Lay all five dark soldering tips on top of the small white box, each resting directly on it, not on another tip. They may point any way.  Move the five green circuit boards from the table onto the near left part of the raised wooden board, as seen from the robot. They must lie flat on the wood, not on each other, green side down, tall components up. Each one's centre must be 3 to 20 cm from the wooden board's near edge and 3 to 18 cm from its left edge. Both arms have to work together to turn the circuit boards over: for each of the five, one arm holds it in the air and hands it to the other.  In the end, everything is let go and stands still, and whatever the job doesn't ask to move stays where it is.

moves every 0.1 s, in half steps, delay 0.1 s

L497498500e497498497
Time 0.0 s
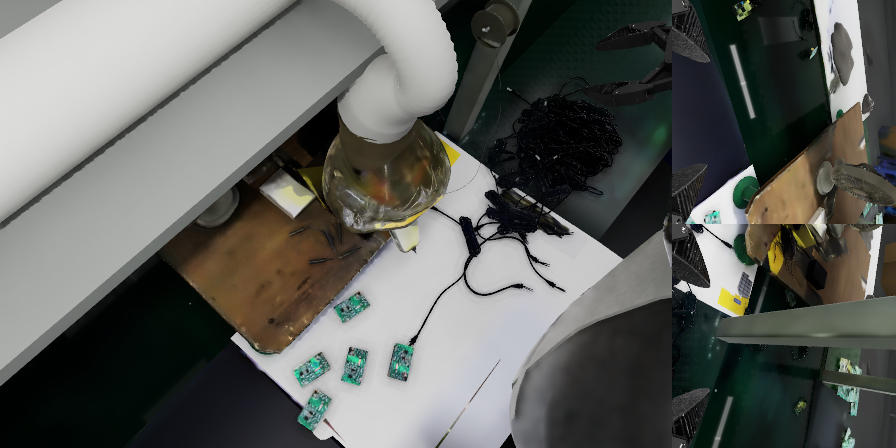C567 R597657390425559532539499592093e652638288 L444658224466560572590500543092e547637175

L490492504499504504500e490492487
L480486508494506508500e482484473
L474482514491510511500e469474460
L469474525491514514500e460464450
L464470535490516515500e448456444
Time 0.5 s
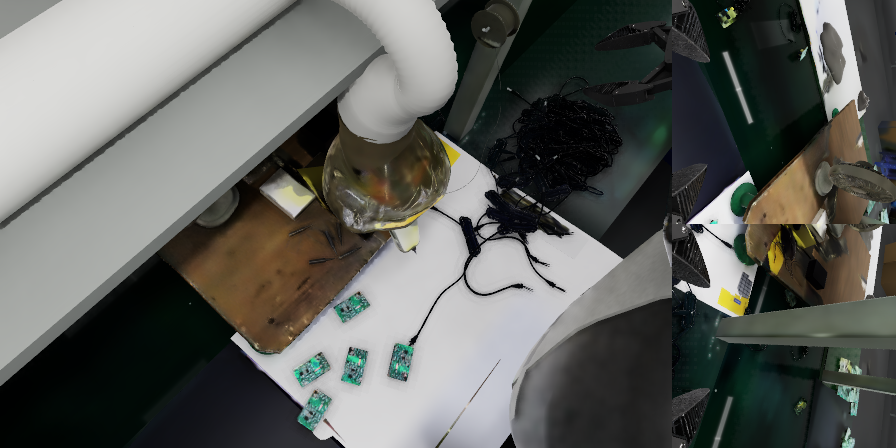C567 R597657390425559532539499592093e652638288 L438653228465559572593509537092e541631168

L465470548490518515500e437446441
L471468562490522515500e427436442
L478472575491524514500e417426446
L485476590494526511500e409418455
L499486602494526508500e402412465
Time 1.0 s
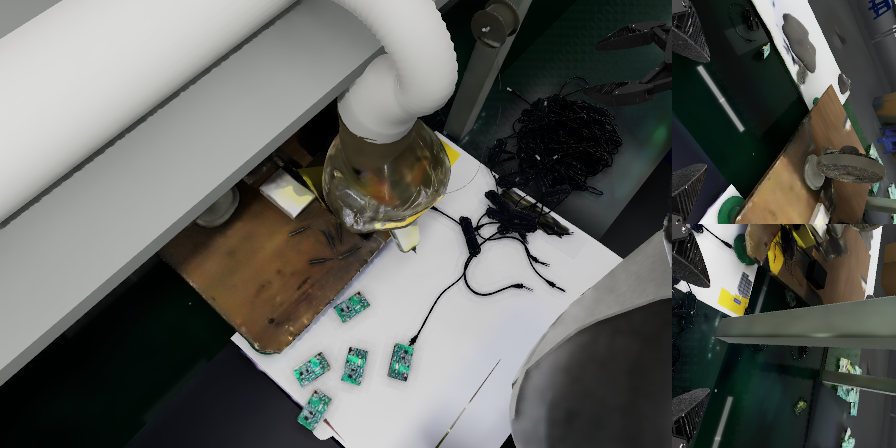C567 R597657390425559532539499592093e652638288 L431644246470559575595524518092e522615156

L513494611497524506500e397410480
L528506618497524500500e393410496
L539518618496522496500e388414514
L552530617496520493500e389418532
L563542611496516490500e393426545
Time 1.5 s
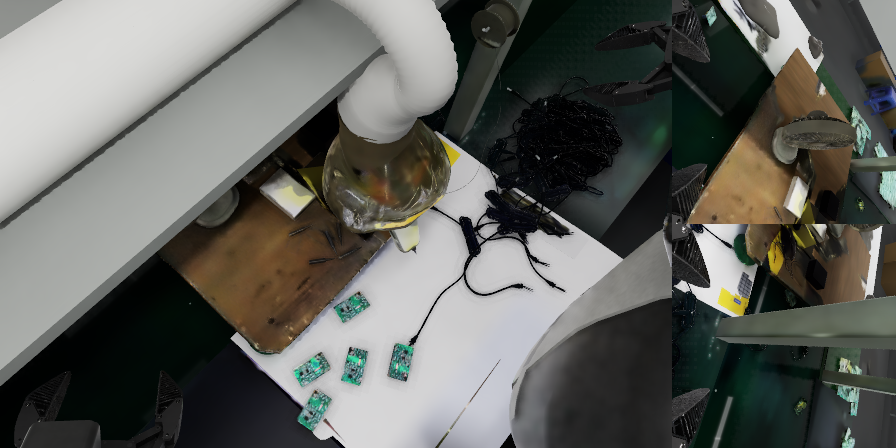C567 R597657390425559532539499592093e652638288 L437644277484559580597525501092e495594156

L572552603495514486500e397436561
L579560593493512484500e406446572
L579566582490508484500e414456581
L584572569489504483500e424468585
L583568559489502486500e435480585
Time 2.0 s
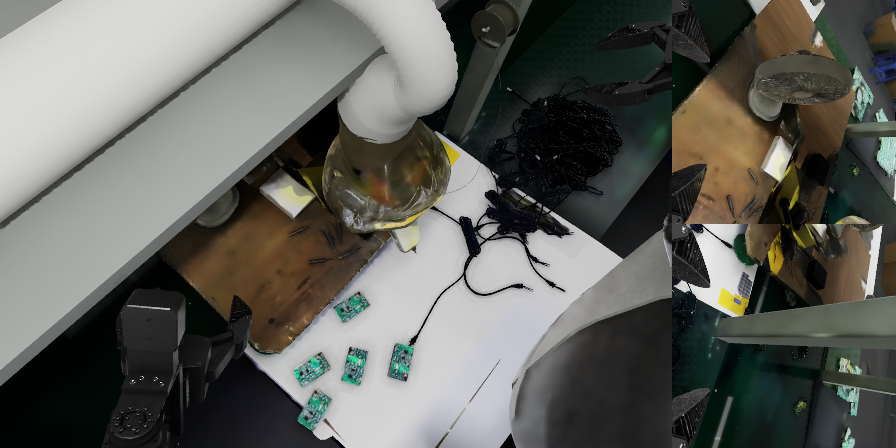C567 R597657390425559532539499592093e652638288 L454656299497563578599513494092e474582171

L577568545487502487500e446486583
L569562534487502490500e458492577
L561558522489500491500e468498567
L551548515490500493500e477500556
L538536508492500494500e484502541
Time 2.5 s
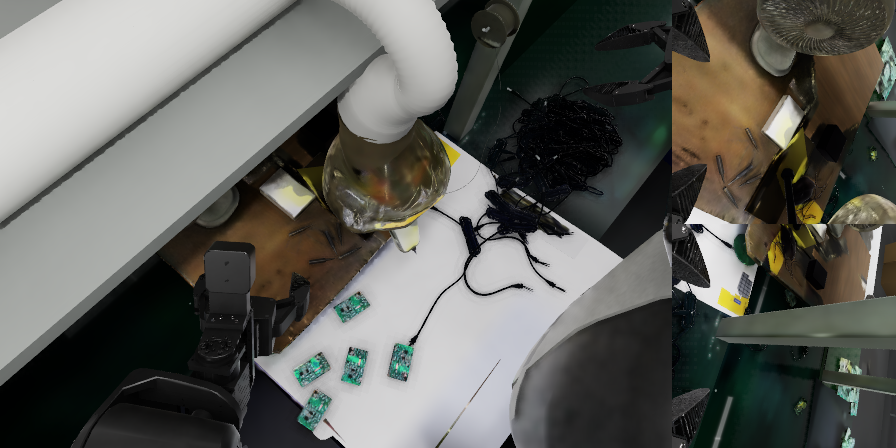C567 R597657390425559532539499592093e652638288 L471670309503570572600502494092e462579189

L521522505494500497500e491502525
L508510503e496502510
hold
hold
hold
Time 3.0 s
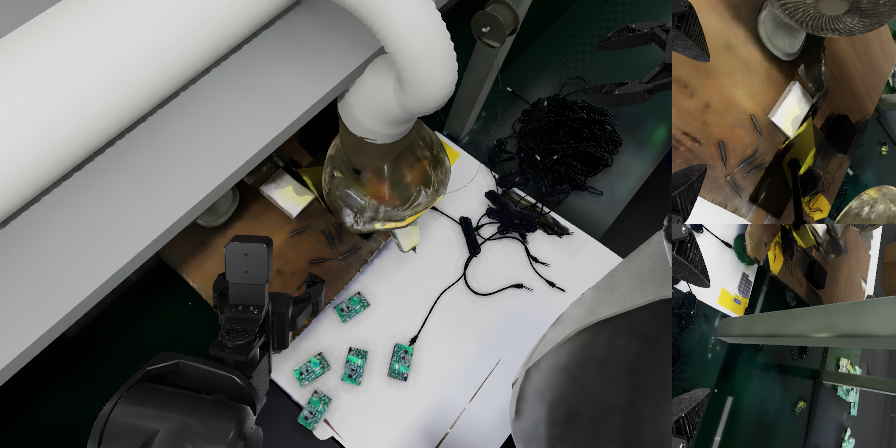C567 R597657390425559532539499592093e652638288 L475674310504572569600500494092e460579195

hold
L511506503501512499491
L524510510503526497491
L535516516503542497477
L544518519504552499481
L544522519504554499471
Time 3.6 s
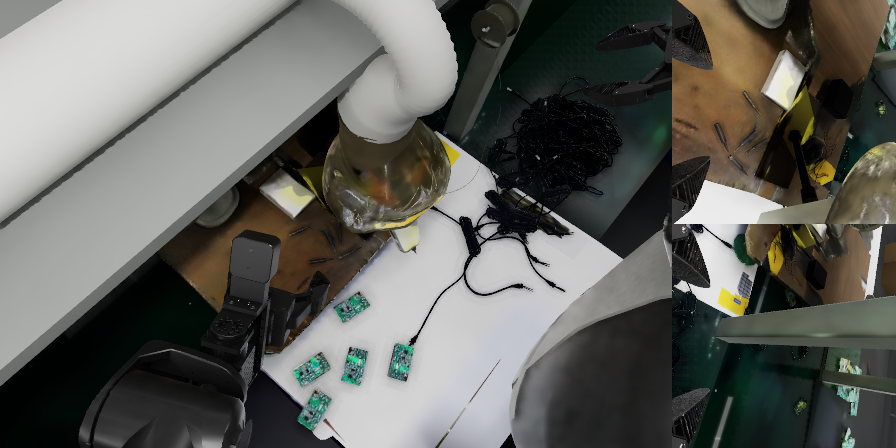C567 R597657390425559532539499592093e652638288 L481676313522570568595499470076e459579200

L546524519503554497480
L546524519503556497471
L546522522506556497480
L541520522506552497474
L538520519504548499482
